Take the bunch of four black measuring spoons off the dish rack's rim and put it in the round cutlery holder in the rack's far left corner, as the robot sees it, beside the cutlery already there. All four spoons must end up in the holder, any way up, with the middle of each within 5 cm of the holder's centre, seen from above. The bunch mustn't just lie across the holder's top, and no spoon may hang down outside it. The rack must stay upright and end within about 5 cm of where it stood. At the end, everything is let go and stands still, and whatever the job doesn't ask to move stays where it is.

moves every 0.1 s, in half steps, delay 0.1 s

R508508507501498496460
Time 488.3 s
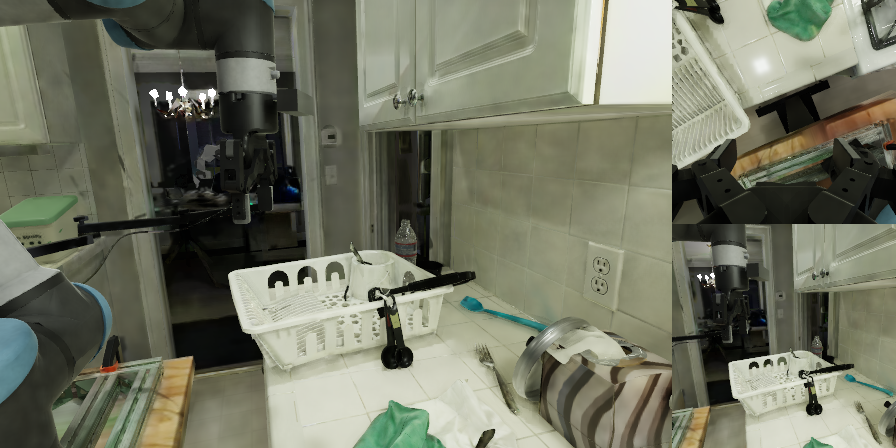C513 R471523381496600500485499401085

R515514516504496493460
R536538537507492483460
R553558557511488472490
R576584583516484461460
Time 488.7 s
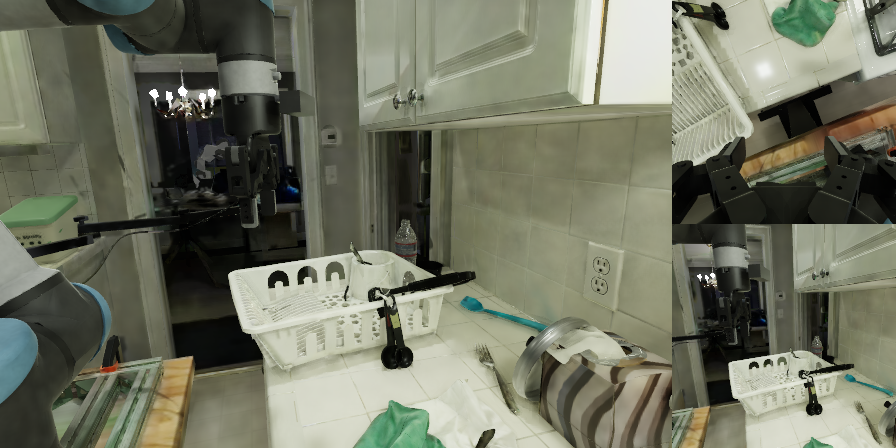C513 R474524383500600501486501401063

R593602603521480452467
R604614615523478446477
R609620625524476442477
R610622626526474440491
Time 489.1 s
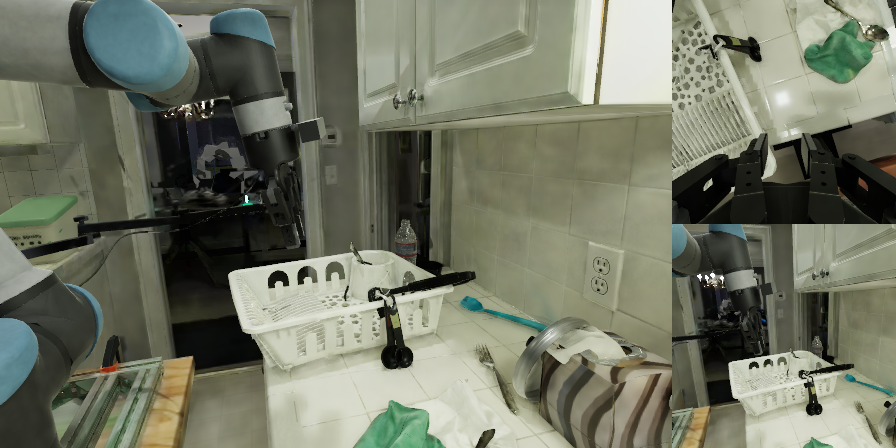C513 R485535394519598509495511401027

R609622627526474440500
R600616619523476443500
R593608613522478448500
R576594596518480455500
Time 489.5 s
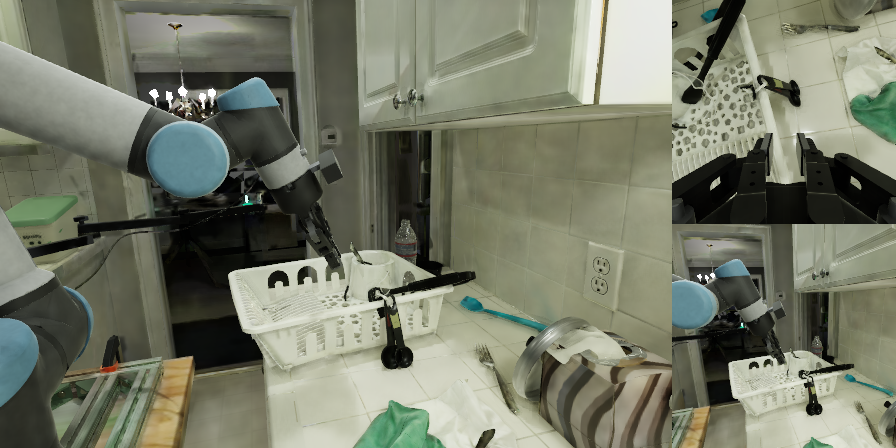C513 R500549409541588522509520403022

R565582581516482461500
R545564561512486471500
R531548543508490478500
R516534527505494488500
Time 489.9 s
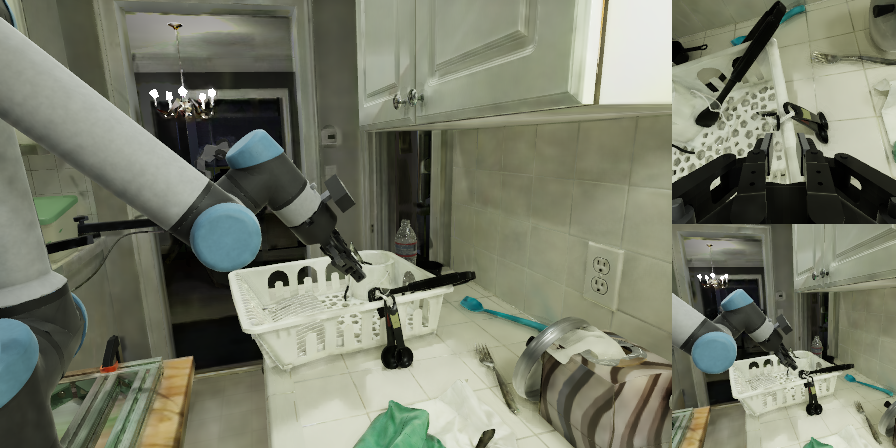C513 R509558419554578532520525405022

R507522517502496494500
R501516508
R496512505
R496508502
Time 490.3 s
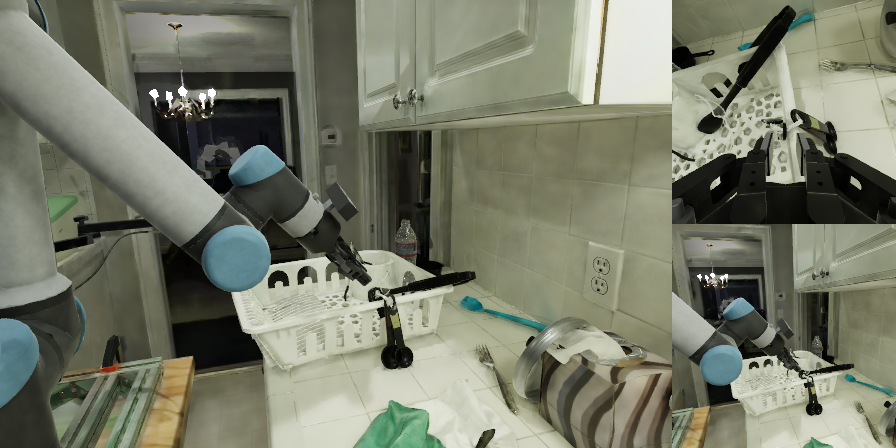C513 R511561422557575534523526406022

R494508500
R494506500
R494506500
R497504500
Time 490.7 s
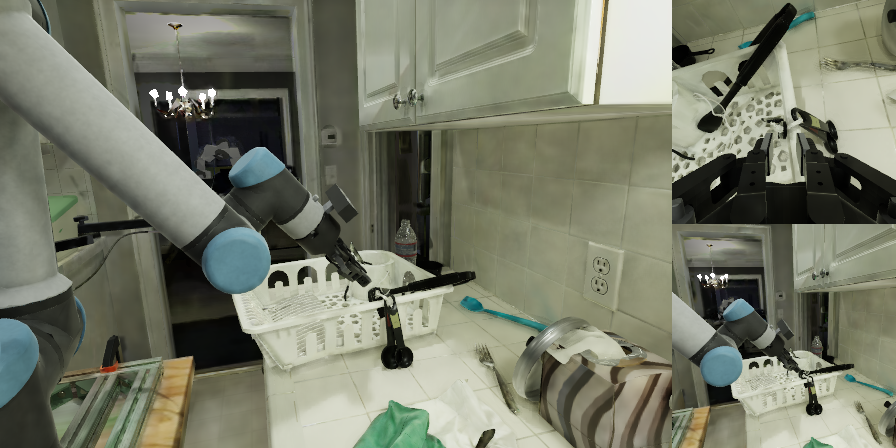C513 R511561422557575534523526406022

hold
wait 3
R507504504
R515512508502498501500
R524522513500496503500
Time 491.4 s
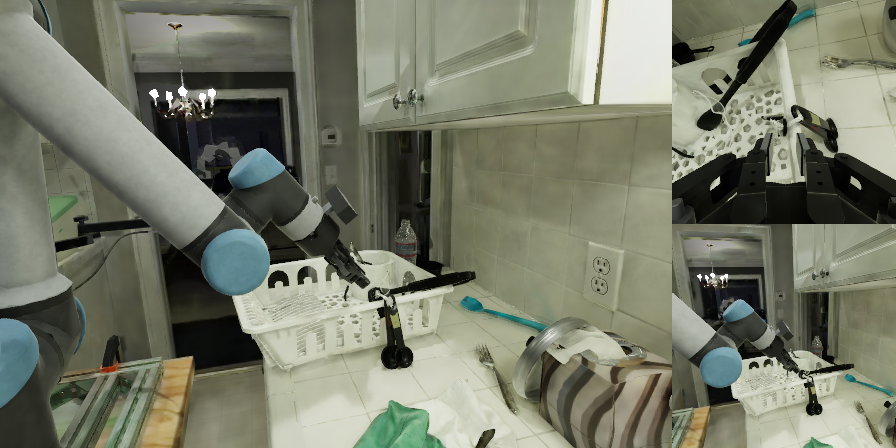C513 R510562422556575534523525406022

R532528518500494503500
R532530518
R534530516
R532528515
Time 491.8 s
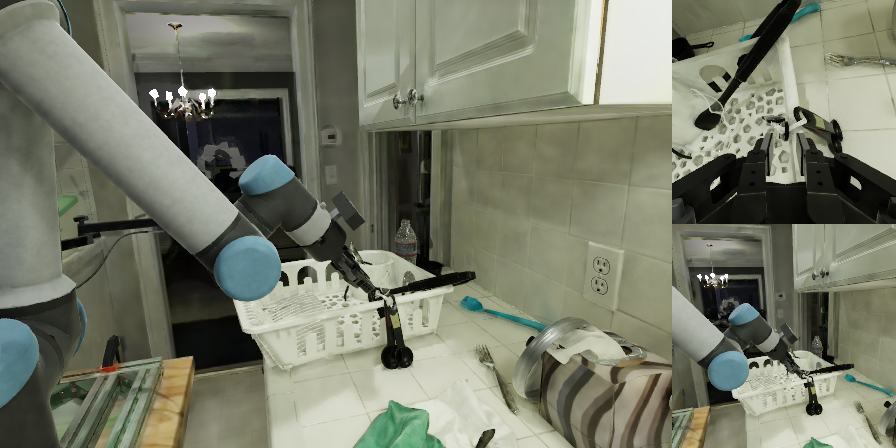C513 R513566424554576536525526407022

R531526514
R525522511
R521516510
R515510508
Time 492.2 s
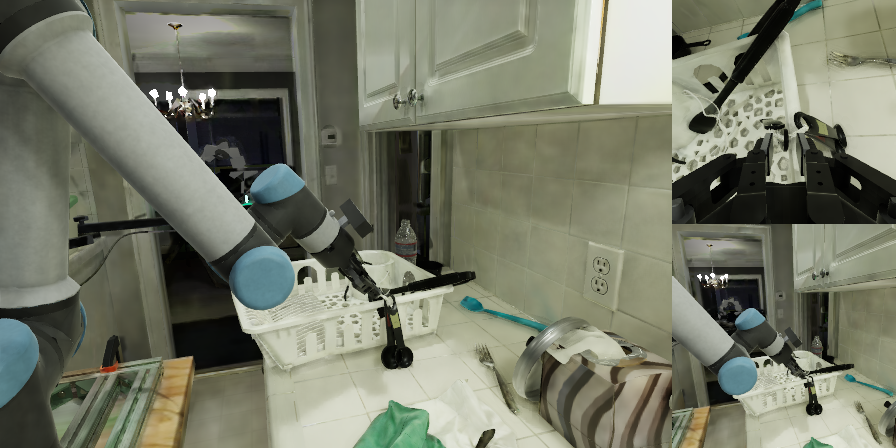C513 R516569426554576536526526407022

R510504506
R507500504
R506498502
R504496501
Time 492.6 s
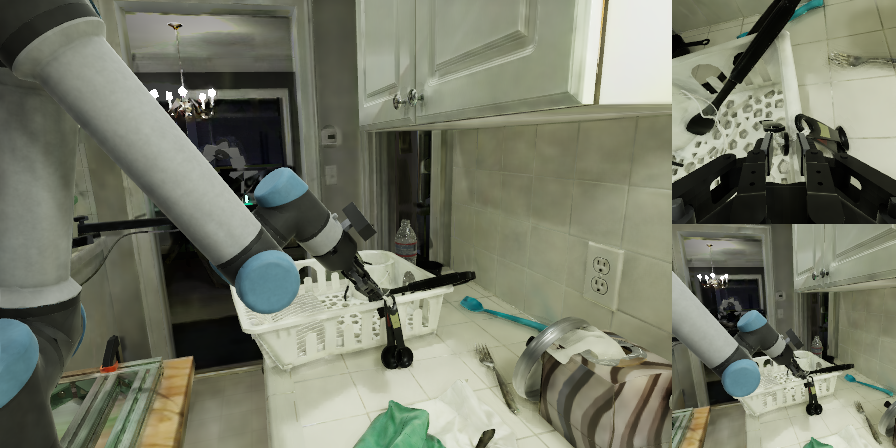C513 R517571426554576536526526407022

R504496501
R504496501
R503498500
hold
hold
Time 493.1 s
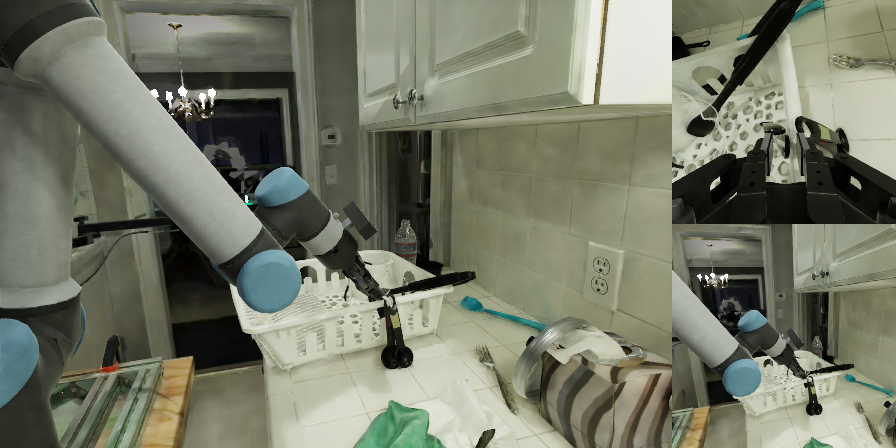C513 R517570427554576536526526407022

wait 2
R500500500502500501478
R500500500502500501478
R500500500502500501478
hold
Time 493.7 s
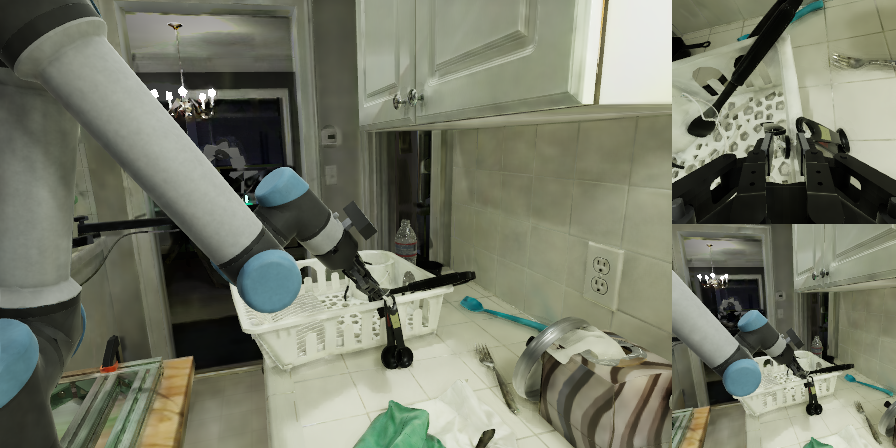C513 R517570427554576536526526407015

R501500498500500500492
R501500498500500500495
R501500498500500500495
R500500500500500500495
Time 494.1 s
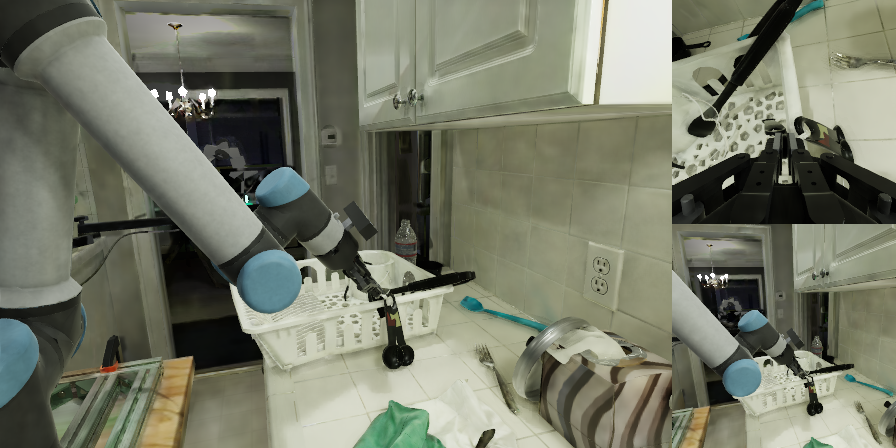C513 R517570427554576537525527407005

hold
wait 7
R500490497
R501480496
R502452491
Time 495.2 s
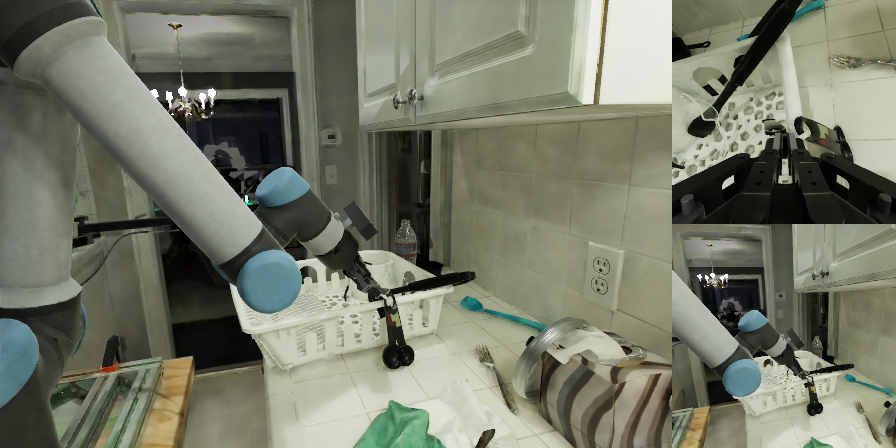C513 R517570426554576536525527407005

R505426488
R506400487
R508380485
R506366490495488496495
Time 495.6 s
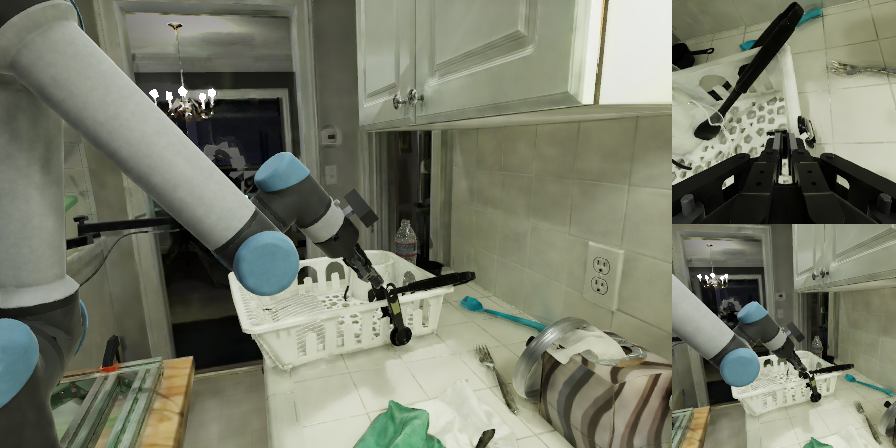C513 R518563425554576536525526407005

R505354494490478494495
R505362510487470491495
R503372524484466491495
R502402552484466491495
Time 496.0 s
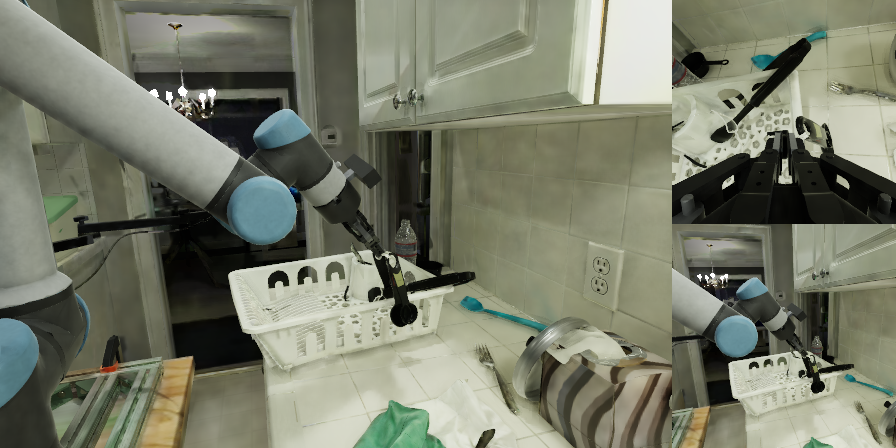C513 R519547425553576537532522408005

R502430576485468492495
R502460616485466490495
R501484647485466490495
R502500677482462490495
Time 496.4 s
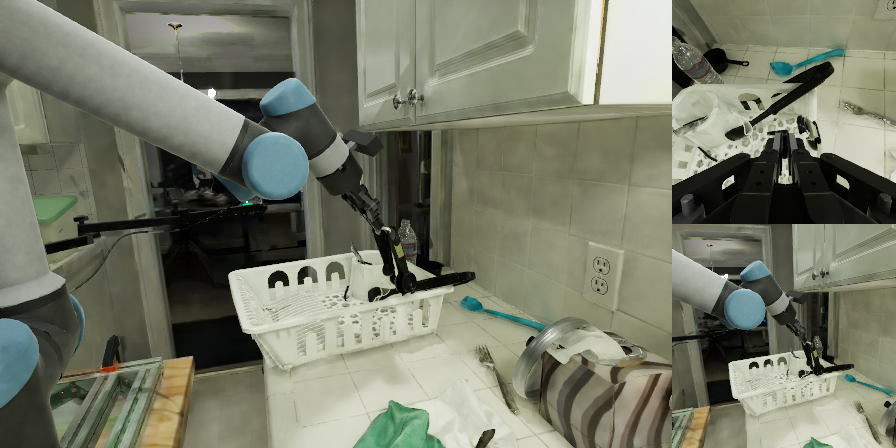C513 R519538433550577539545515412005

R502510695482460490495
R499516704482460490495
R498516706482460490495
R492514698483468495495
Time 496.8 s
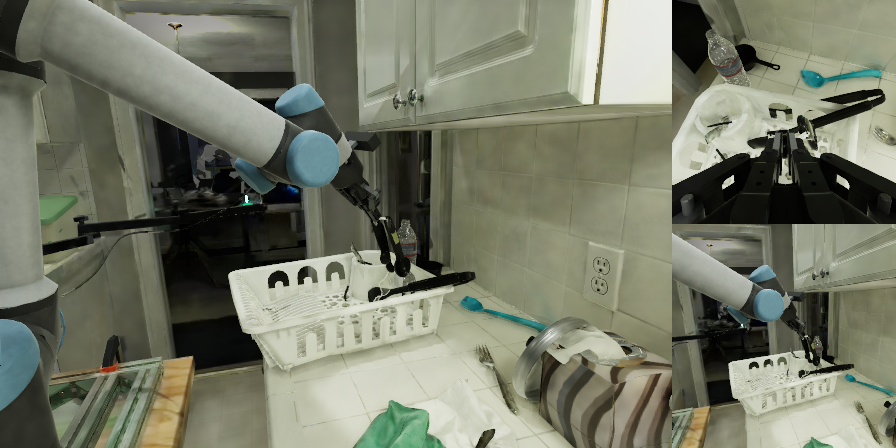C513 R520538455547578541559506420005

R487512688482476503495
R480508671483484507495
R476506657484490512495
R476504636487494512495
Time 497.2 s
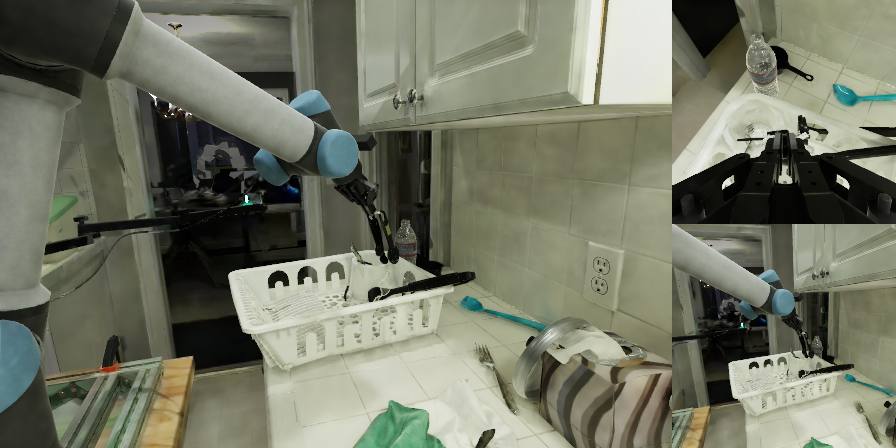C513 R519539477543581540568501426005

R478502616488498511495
R482502588492498509495
R486502565493500508495
R490502542496500505495
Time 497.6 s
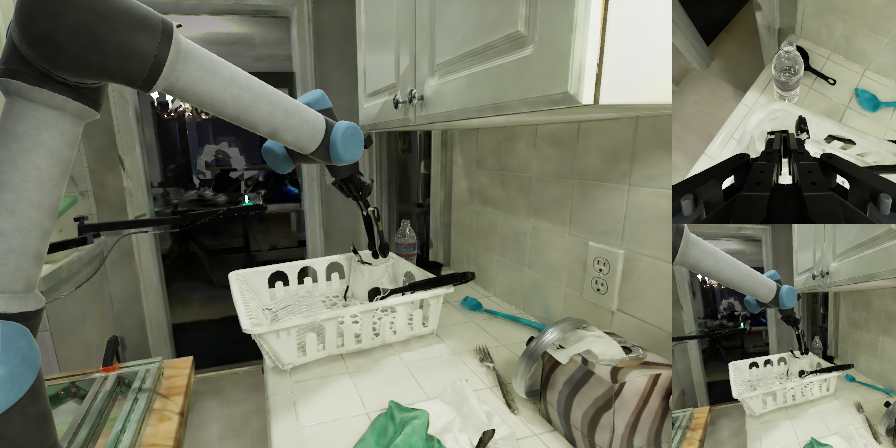C513 R517540491539585536569500428005

R493502526
R494502516
R496502510
R496502507
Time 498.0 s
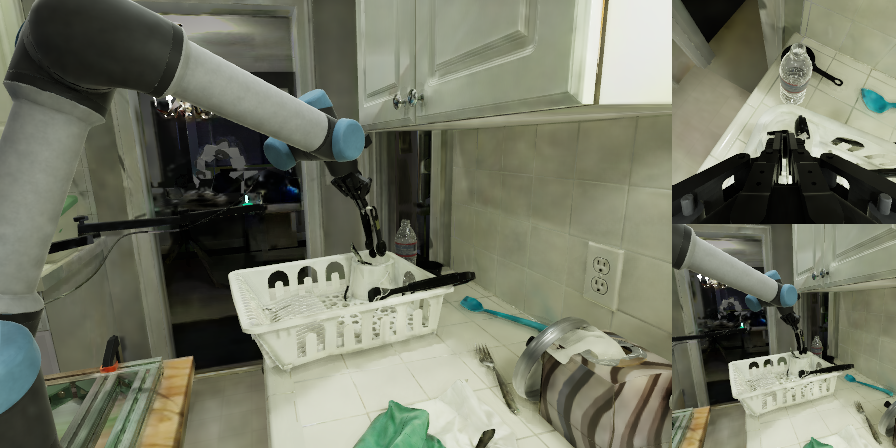C513 R516540495538586535569500427005

R499502504
hold
hold
hold
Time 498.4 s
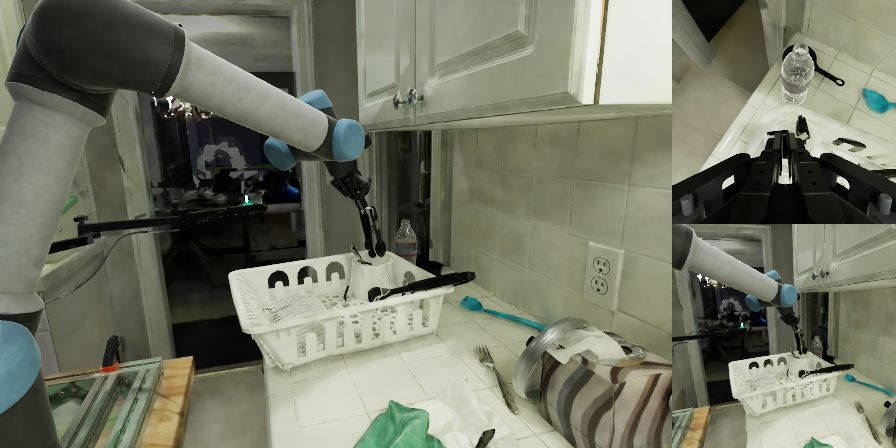C513 R516540496537586535569500427005

hold
R502508501499500502495
R506518502497500503495
R510540506493500508495
R518560510491500511495
R522574511487500515495
R525582511483500517495
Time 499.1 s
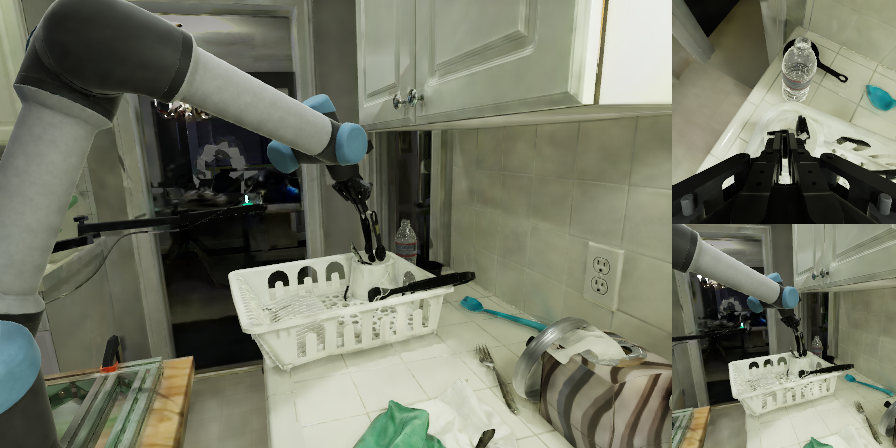C513 R517544497535588533569500428005

R522580508483500517495
R520574504483500517495
R516566500488500514495
R513558498492500509495
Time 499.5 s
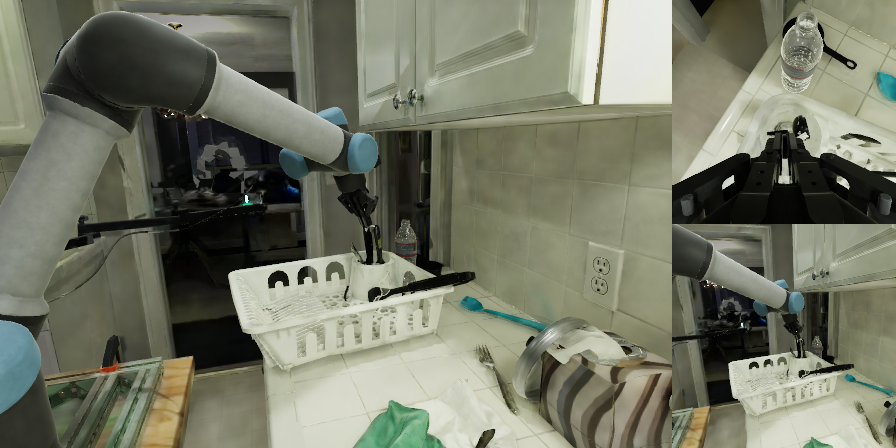C513 R519553498529592527569500428005

R508552497495500506495
R507548495
R504540495
R502534494
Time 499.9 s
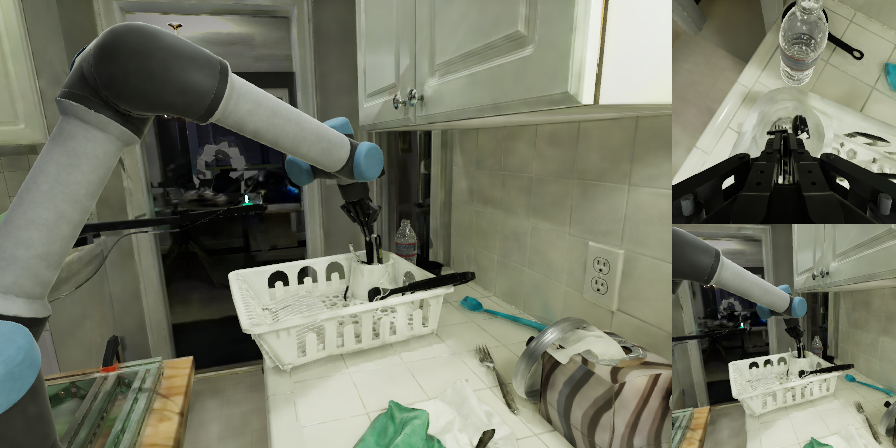C513 R520560498526593525569500428005

R502526494
R502518494
R502512494
R502510494
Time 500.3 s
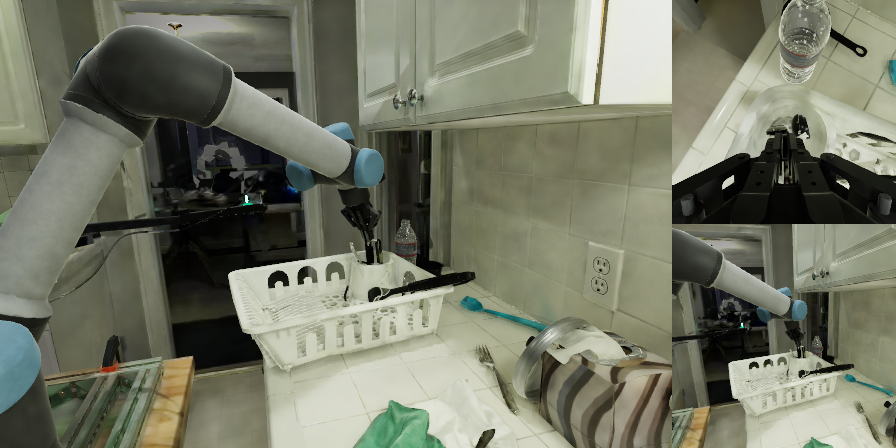C513 R520562498526593525569500428005

R502508494
R502506494
R501504496
hold
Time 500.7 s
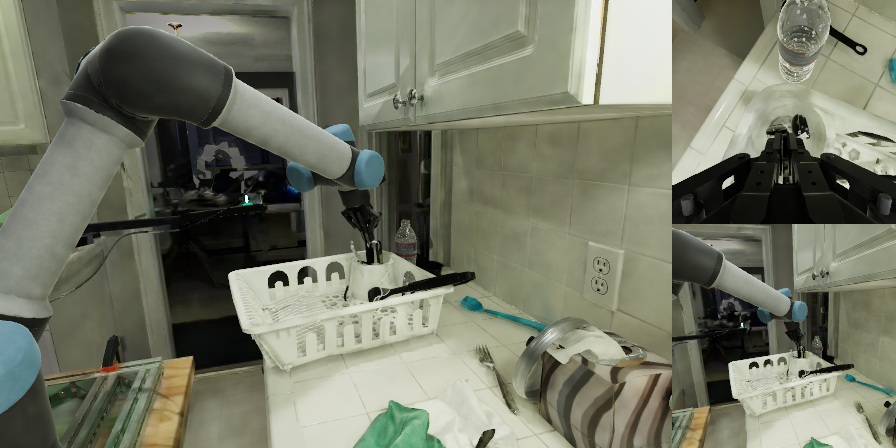C513 R520563498525594525569500428005

hold
hold
hold
hold
R500498500501500498519
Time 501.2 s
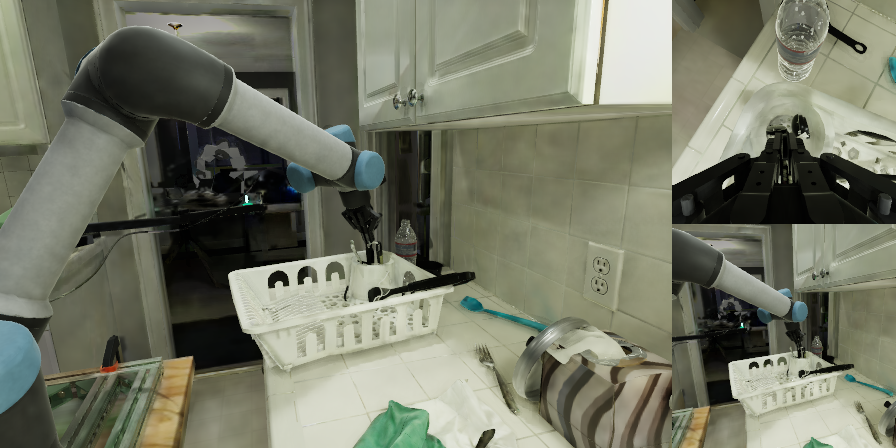C513 R520564497525594524569500428005

R500498500501500498519
R500498500501500498519
R500498500500500500519
R498490499500500500508
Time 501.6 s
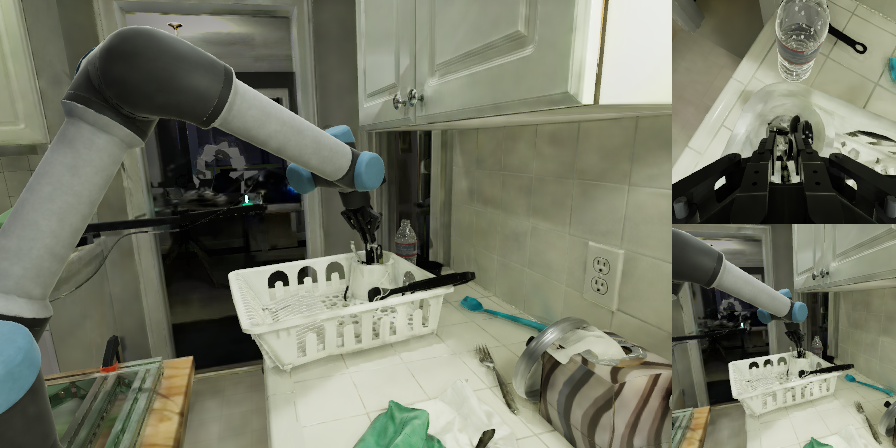C513 R520564497526593525569500428020

R497482497
R491466492
R488450489
R479434482
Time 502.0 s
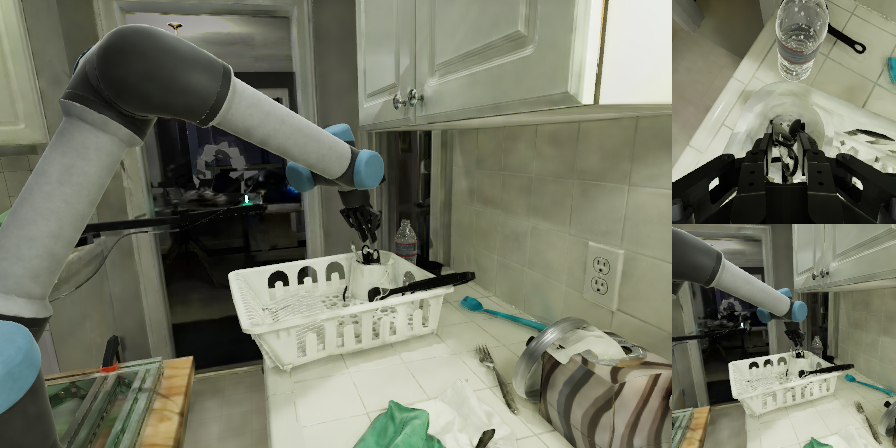C513 R520562497526594524569500428024

R471424475
R465418467
R461416463
R464428466
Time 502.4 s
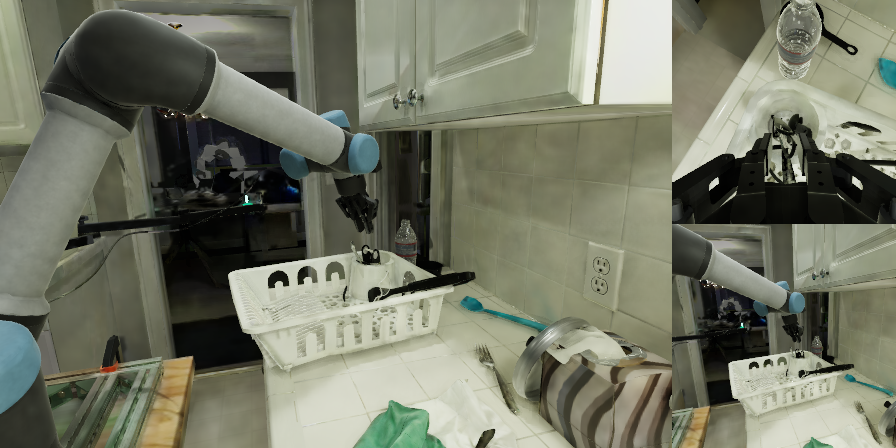C513 R517554494526593525569500428024

R468440472
R479460482
R486476488
R492486493
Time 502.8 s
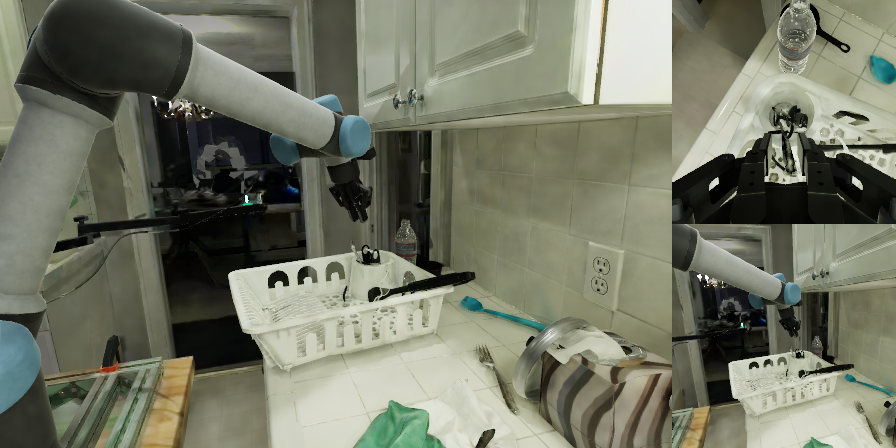C513 R513547491526593525569500428024

R494492498
R496496499
hold
hold
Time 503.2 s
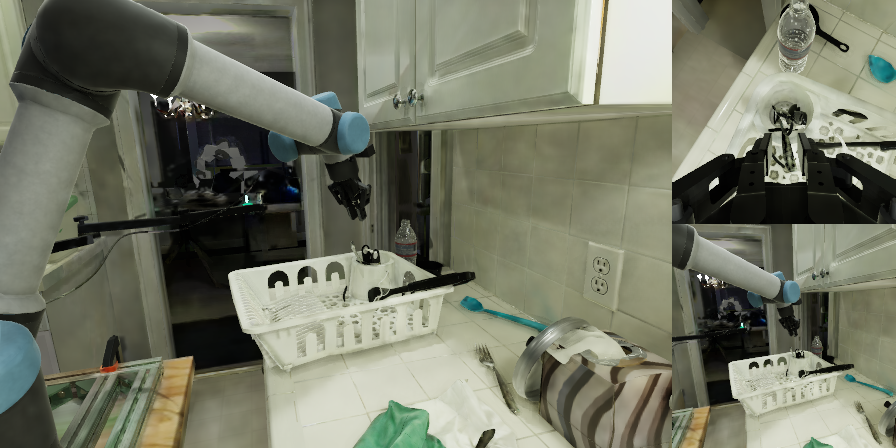C513 R513546490526593525569500428024

hold
hold
hold
hold
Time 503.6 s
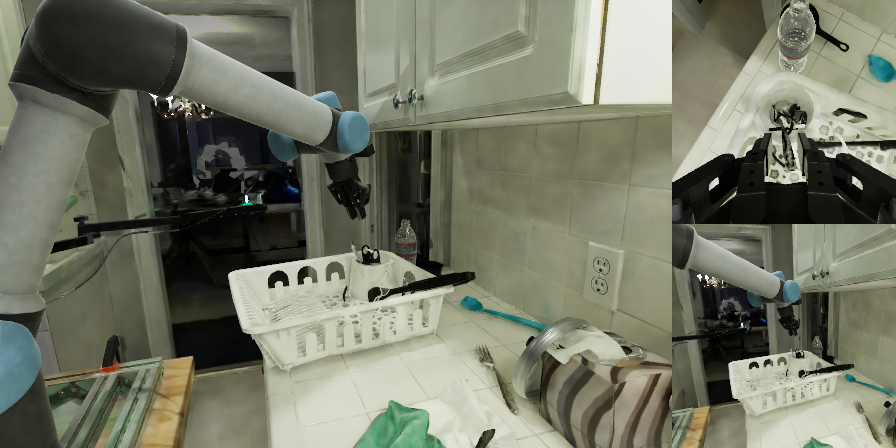C513 R512545490526594525569500428024

hold
hold
hold
hold
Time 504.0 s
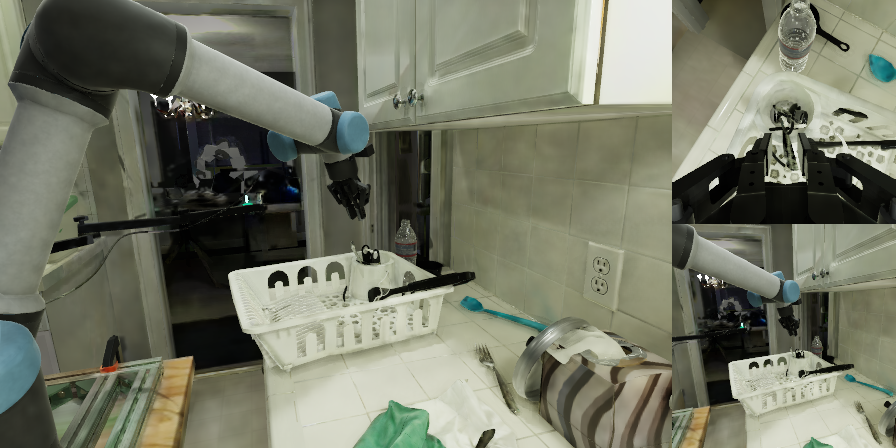C513 R512545490526594525569500428024

hold
hold
hold
hold
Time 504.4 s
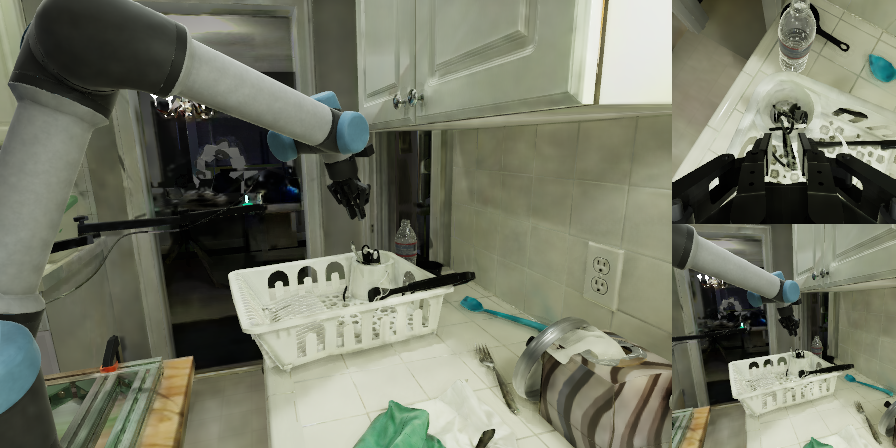C513 R512545490526594525569500428024

done
